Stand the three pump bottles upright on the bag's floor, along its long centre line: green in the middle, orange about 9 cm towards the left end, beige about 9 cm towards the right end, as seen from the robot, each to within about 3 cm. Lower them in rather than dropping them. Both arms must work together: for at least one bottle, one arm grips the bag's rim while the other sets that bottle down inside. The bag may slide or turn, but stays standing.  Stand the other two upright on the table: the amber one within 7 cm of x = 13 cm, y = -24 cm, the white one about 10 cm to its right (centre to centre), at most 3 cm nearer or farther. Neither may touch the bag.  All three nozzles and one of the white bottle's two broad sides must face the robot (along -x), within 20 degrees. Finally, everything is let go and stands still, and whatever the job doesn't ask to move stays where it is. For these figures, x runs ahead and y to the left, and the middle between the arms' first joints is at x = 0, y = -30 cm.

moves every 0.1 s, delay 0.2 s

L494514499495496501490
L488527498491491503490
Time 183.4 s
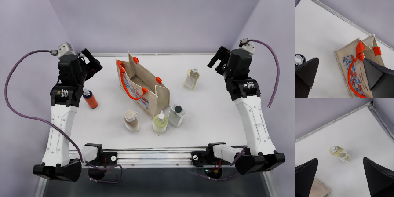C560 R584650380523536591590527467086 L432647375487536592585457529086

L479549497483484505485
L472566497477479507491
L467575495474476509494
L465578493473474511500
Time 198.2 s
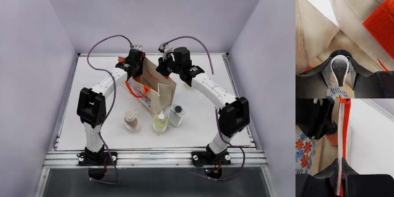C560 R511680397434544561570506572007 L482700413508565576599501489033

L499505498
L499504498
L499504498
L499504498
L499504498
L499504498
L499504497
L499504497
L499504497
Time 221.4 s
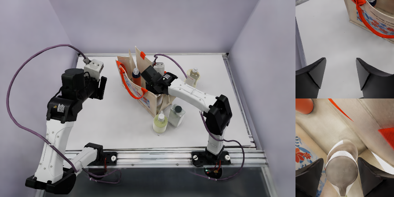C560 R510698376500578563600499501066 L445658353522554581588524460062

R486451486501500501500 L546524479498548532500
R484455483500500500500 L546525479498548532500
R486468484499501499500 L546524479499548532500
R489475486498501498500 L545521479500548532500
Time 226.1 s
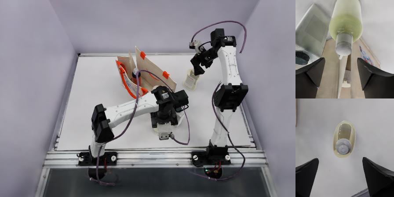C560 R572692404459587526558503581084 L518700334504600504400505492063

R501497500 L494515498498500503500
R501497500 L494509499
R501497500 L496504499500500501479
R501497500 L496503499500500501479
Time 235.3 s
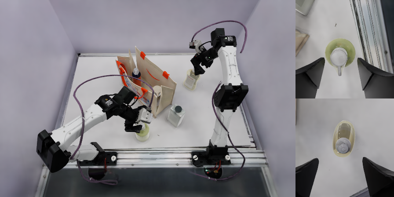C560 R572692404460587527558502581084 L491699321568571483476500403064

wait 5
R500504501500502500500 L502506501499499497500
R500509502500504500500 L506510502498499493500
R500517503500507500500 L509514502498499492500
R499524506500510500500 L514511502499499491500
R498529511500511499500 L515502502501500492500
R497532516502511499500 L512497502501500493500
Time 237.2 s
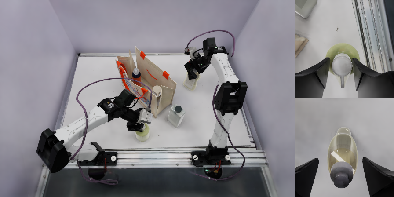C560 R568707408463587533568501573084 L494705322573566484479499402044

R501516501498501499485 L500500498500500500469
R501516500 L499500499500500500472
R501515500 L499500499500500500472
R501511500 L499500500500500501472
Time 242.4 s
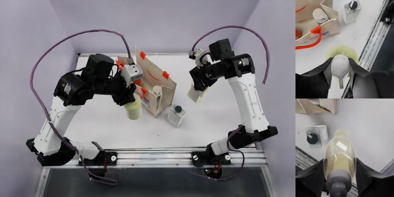C560 R554659351467585542576497565051 L483641334569563536547498412029

R469486455498508506490 L484467540509467499490
R465498464495508505490 L489469546511466497490
R461505469494509503490 L493470552513465496490
R456517474493510500490 L497473557515465495490
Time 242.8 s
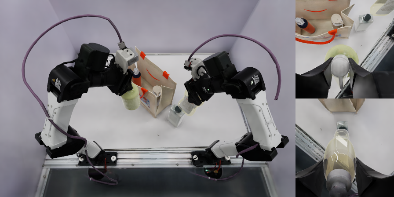C560 R541652332458582539572504569051 L481631341561559553566499425029

R450530477493511497490 L499474562516465495490
R443548488494514493490 L500476565517464494490
R436557499498516492490 L502471568519464492490
R432561511502518494490 L504472569521463492490
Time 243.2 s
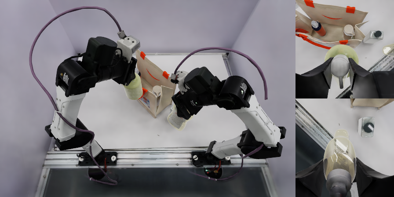C560 R528659318459586529570510571051 L483629352548556567581502441029

R431561518506519496490 L505474568521463492490
R432561523508519498490 L503478564521464492490
R433561526510518499490 L500482560520465493490
R439557526510517501490 L496483552518468493490
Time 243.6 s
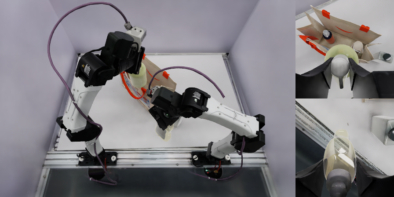C560 R510679317470591528577505564051 L489630367532550581592504461029

R445553526510516501490 L494484545517470494490
R456542524510514502490 L492483535515475495490
R465533522509512502490 L489481525514480497490
R479520518509510501490 L487479517513483497490
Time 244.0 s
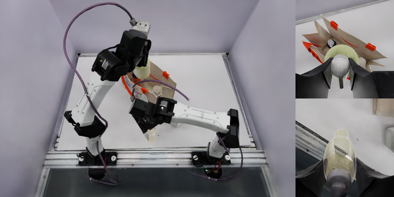C560 R493696321474591533583503556051 L492632377520544588597503477029

R490511515508508500490 L486479514512485498490
R497505513508506499490 L486480513511486498490
R501504512507506498490 L485479512511486498490
R502512512507505497490 L485480511511487499490
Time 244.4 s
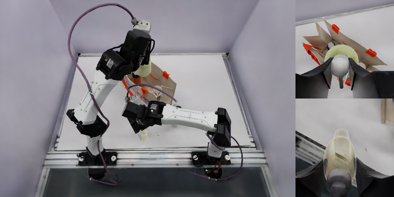C560 R487700322473590535584505553051 L493631379517542589598502480029

R503519512507505497490 L486482510510488499490
R503525511507505497490 L487486508508489500490
R502525510506504497490 L486488505506491500490
R500521510506504499490 L487490502504493501490
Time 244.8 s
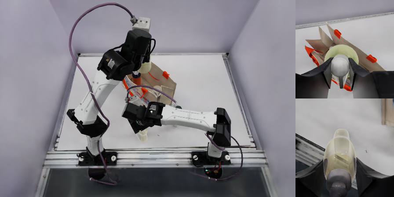C560 R488705323474590536585503552051 L492629381513537592599501485029

R498517511506504500490 L489494500502495501490
R498513511506504500490 L492496499501497501490
R499507510506504499490 L494497498
R500506510506504499490 L496498498
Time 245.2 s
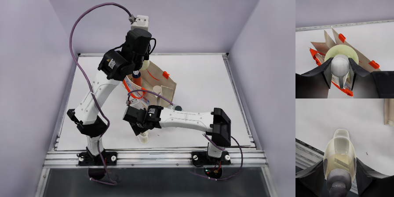C560 R488710323474589537585503552051 L490627382507533594600502491029

R501505510505504498490 L498498497
R502505509505504498490 L498498497
R503505509505503498490 L498498497
R503506508505503497490 L498499498
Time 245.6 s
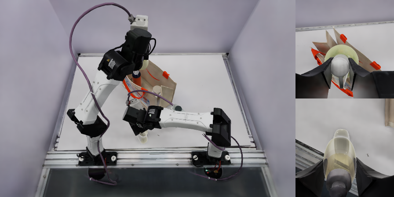C560 R487710323474589538586504552051 L490627382507533594600502492029

R503505507504502497490 L499501498
R504505506503502497490 L499502498
R504505504502501497490 L500502499
R505505503501501497490
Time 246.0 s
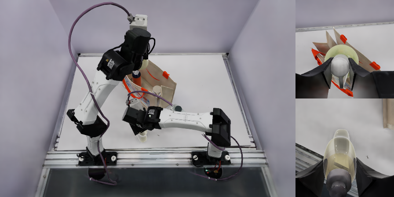C560 R487710325474587541586502550051 L489626382507533594600502492029

R505504501
R505504501
R504504501
R504504501
R504504501
R504504500
R504504500
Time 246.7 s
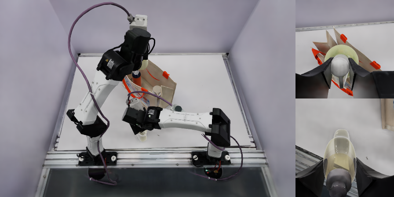C560 R487710325474587542587502549051 L489626382507533594600502492029

R504504500
R504504500
R504503500
R504503500
R504503500
R504503500
R504503500
R504503500
R504503500
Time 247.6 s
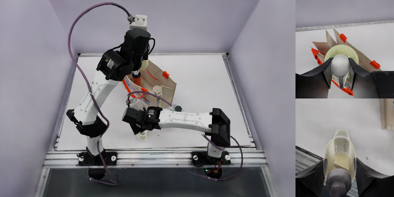C560 R487710325474587542587501549051 L489627382507533594600502491029

R503503499
R503503499499499498528 L503503501
R503503499499499498528 L506505503501500500490
R504503499499500498527 L510509504502500500490
R498496496498499502500 L512509506504500498490
R495473493498499506500 L513518509503500497490
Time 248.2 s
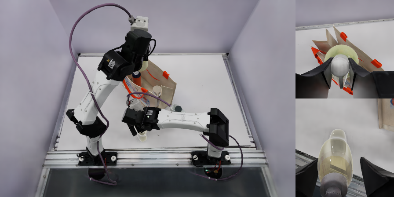C560 R489714326481588543587494549079 L490630382507536593600505491029

R495457492498499507500 L511525512501499496490
R496438489498499507500 L509535515497499496490
R497422487499499508500 L508543518493499496490
R510423485497496513500 L509549520491499495490
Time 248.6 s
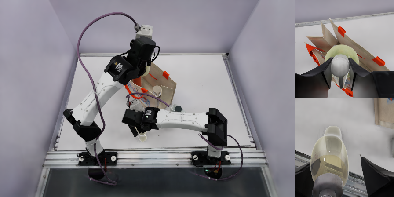C560 R490710326483589543587493549078 L493641383506539592599507490029

R524431483496492517500 L507553522489498496490
R543448490497488519500 L508557523488498496490
R550458498499485522500 L511561524487499497490
R553472511504482522500 L514568525487499498490
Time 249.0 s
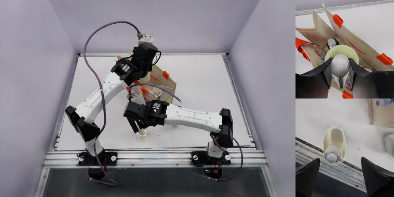C560 R495691323472586542585501553079 L493656387506549587599505490029

R548479518509480522500 L515574524486500499490
R546484522516477521500 L514573521487500500490
R545484524521475520500 L512569519489500499490
R540485524524476518500 L509561516492499499490
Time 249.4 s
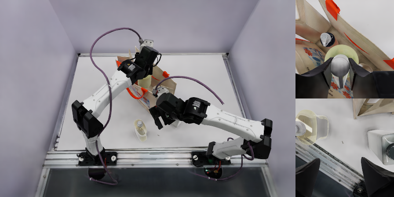C560 R520688328459580543580509560079 L495675392506560580599504490029

R534484523526477517500 L508557514494499498490
R519487517523479515500 L507551513496499499490
R509491513520480514500 L507548513497499499490
R499490508516482513500 L506541512
